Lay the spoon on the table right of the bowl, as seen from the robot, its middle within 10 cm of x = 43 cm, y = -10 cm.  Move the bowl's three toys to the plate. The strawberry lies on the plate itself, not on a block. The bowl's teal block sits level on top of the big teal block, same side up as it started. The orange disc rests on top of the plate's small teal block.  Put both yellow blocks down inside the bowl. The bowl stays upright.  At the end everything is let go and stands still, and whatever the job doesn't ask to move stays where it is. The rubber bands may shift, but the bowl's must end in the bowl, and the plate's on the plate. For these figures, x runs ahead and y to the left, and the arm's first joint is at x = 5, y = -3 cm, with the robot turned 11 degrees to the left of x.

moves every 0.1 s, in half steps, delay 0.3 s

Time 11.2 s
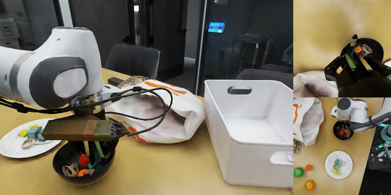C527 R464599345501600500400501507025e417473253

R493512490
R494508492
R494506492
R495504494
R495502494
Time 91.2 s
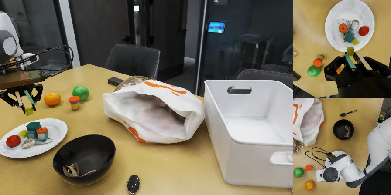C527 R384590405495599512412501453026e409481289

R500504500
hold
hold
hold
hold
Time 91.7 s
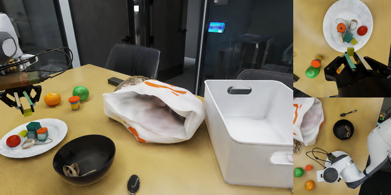C527 R383591405494599511412500453026e409481289

R504492500
R508482498
R516476492502502499490
R524468485
R545466468504504500490
R565468450504504500490
R569474444
R575478439506504499490
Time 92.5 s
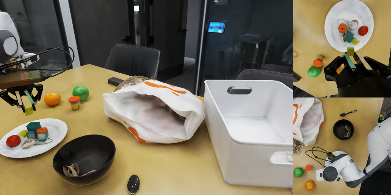C527 R386589405494599512411500455026e409480287

R579480437508504498490
R581484436509504500490
R562486447509502500490
R564486448509502500490
R566486448511504499490
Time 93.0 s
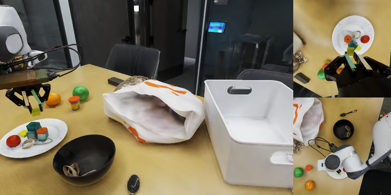C527 R397586397495599513409500459026e411477279

R575486443511504499490
R562486454509502500490
R563488451510504502490
R567488449512504501490
R576492445512504501490
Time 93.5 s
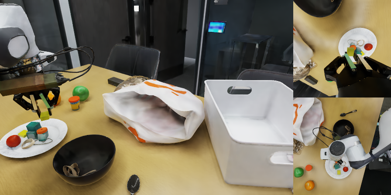C527 R410586388495599516407502463026e413474269

R561492455511502499490
R562492452511504499490
R563494451512504501490
R574496446512504501490
R561496456511502499490
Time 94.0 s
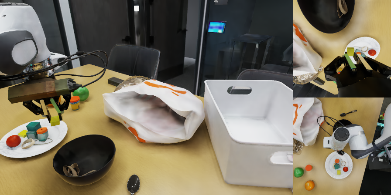C527 R423585380496598519405502468026e414473259

R563496456511502499490
R564496453511502499490
R573498449512504501490
R558498458509502500490
R556502459509502500490
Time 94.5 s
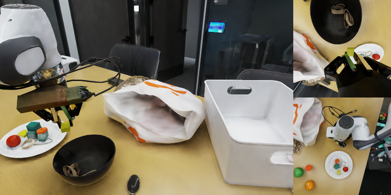C527 R434586372496597522404503472026e415473253

R555506462511502499490
R552518465511502499490
R549526469509502500490
R538540478509500500490
R530548488511500499490
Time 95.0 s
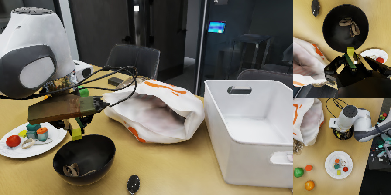C527 R446588365496597525403503476026e415473248

R521558497510500498490
R514560502507498497490
R508558507
R505548511
R506540513
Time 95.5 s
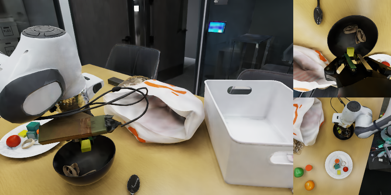C527 R452596360497595530402503479026e417473249

R508530512
R507526510
R507522510
R506516508
R504514505
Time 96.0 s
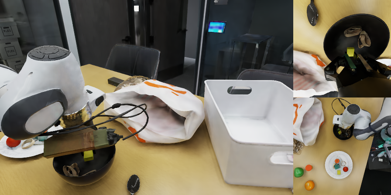C527 R452604360497595530402503479026e419473256

R503514501502498499490
R503510501
R503506501
R504504505
R504502505
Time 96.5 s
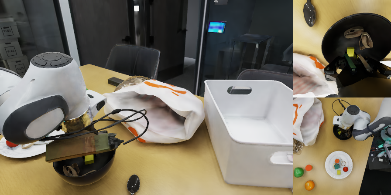C527 R452607360496596529402502480026e420473258

R504502505
R504502505
R503502505
hold
hold
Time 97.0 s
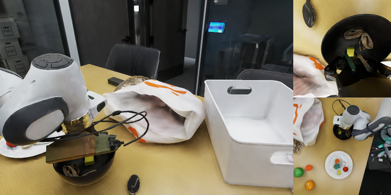C527 R452607360496595530402503479026e420473259

hold
hold
hold
hold
R502498499500500500524
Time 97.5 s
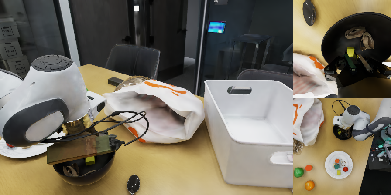C527 R453607360497595531403504478026e420473259

R500498500500500500524
R500498500500500500524
R500498500500500500516
R500498500500500500507
hold
hold
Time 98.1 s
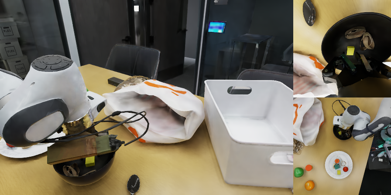C527 R453607360497595531402504478047e420473259

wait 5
R500476500
R499454498
R496426500497496499500
R489406496496494500500
R479408498493492499500
R473418499492490497500
R463440501491490495500
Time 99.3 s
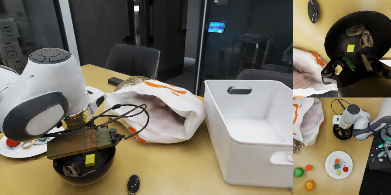C527 R453602362497595531403505476050e419473255

R458456504489490494500
R442474513488486492500
R431482523485480491500
R441490520486484493500
R435494526486482493500
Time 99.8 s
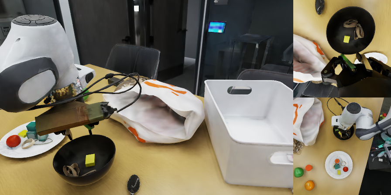C527 R445588364496595530406507466050e416473246

R433498531485480491500
R423500538484476490500
R444504530485482491500
R440504532485482491500
R438506533482478490500
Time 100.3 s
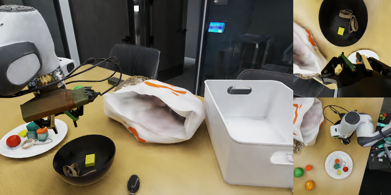C527 R432585369496597525413509452050e415473248

R429504537482476490500
R421504543482472490500
R418506546482470490500
R422508545482468490500
R422512547482466490500
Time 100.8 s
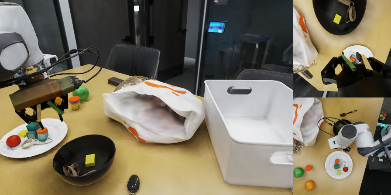C527 R420585374497598520421509440050e414473254

R421514547482466490500
R421516547482466490500
R419516548482466490500
R418518551482468490500
R420516550483468492500
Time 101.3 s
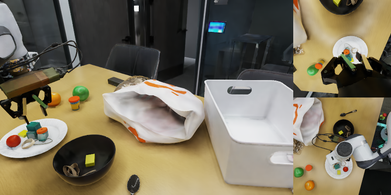C527 R404585382497599513434508425050e413473264

R443516539488476492500
R450518536488480492500
R459518530488482492500
R460518527489484494500
R465516525490486493500
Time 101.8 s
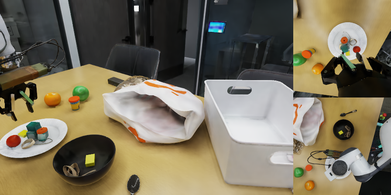C527 R388586389497600507449504414050e410476276

R472520520490488493500
R479520516492490493500
R483520512493492494500
R489518509493494494500
R494520507493494494500
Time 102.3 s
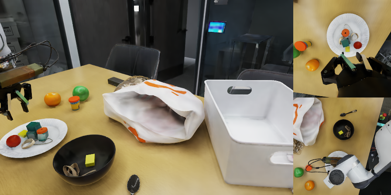C527 R381589393498600503456502410050e408478283

R495520504495494494500
R495524504495496494500
R495522504495496494500
R497516503496496495500
R498512505496498495500
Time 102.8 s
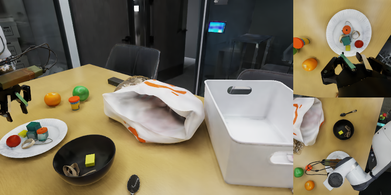C527 R379592394498600502459501409050e407479286

R500508504
R500506504
R499506503
R500506500
R500504500
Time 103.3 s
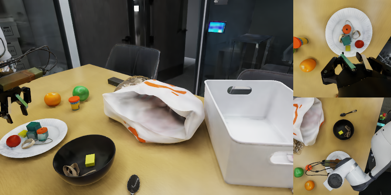C527 R379593395498600501459500409050e407480287

hold
hold
hold
hold
hold
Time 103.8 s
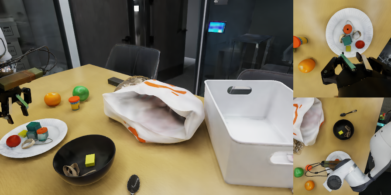C527 R379594395500600500461500408050e407481289

hold
R498526496502500499489
R497546495502498499489
R497558495502498499492
R497562499
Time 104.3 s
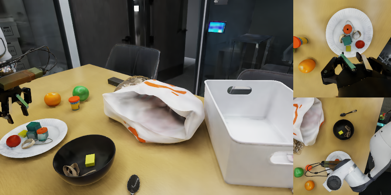C527 R379594395500600499460500408049e407481289

R498558505505498502500
R497548508506498504500
R499540507508500503500
R501532506508500503500
R502528504508500503500
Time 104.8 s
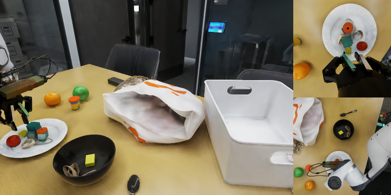C527 R378602394501600498461498408039e406483293

R502524504507500501500
R504524500
R505524497503500501500
R504518498
R504514500
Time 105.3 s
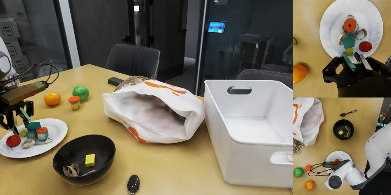C527 R378607395501600499461499408039e406484295

R503508501
R503506503505500502500
R503504503505500502500
R503504503505500502500
R503504501
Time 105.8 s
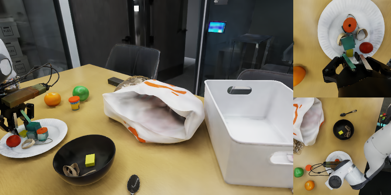C527 R378609394501600498461498408039e406484296

R504504500
R505502497
R505500497
R504498498
R504498498
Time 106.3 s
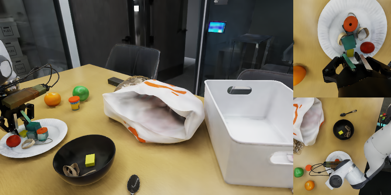C527 R378610395501600500461500408039e406484296

R501496497
R501496497
R499496498
R499496498
hold
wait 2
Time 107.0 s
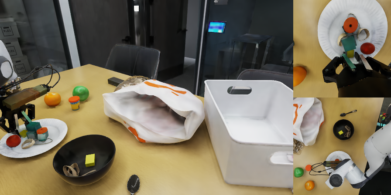C527 R378610395500600500461500408039e406484296

hold
hold
R500500500500500500461
R500500500500500500461
R500500500500500500465
R500500500500500500474
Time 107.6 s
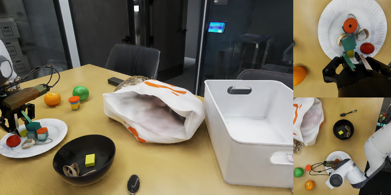C527 R379610394500600500461500408036e406484295

R500500500500500500474
R500500500500500500475
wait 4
R494486501
R489472501
R487444501
R487418500
R488400497
R488390497
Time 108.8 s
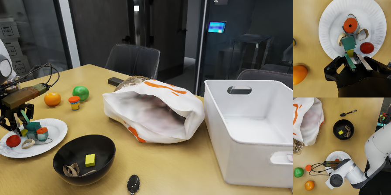C527 R378608395500600501461501408026e406483294

R487420495
R487454495495500503490
R487484495493502503490
R488500497493502503490
R486502498493502503490
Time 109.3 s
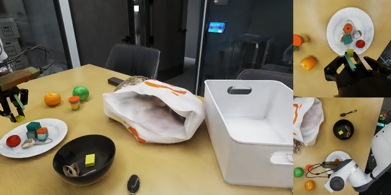C527 R378592395502600503462503408026e407480288

R487502500493502503490
R487502501495500504490
R490502507
R494502507
R500502504
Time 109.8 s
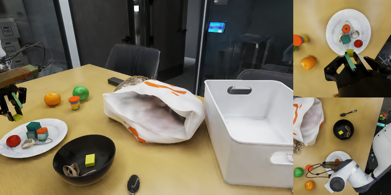C527 R377591394501600501461502408026e407480287

hold
hold
hold
hold
hold
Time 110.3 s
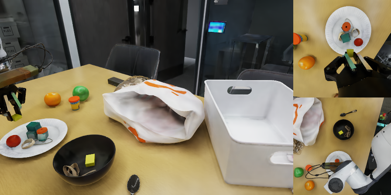C527 R376591395500600500461500408026e406480288

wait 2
R503490497499502498490
R506482495
R517474490499504498490
R526470484501506497490
R549470469500508496490
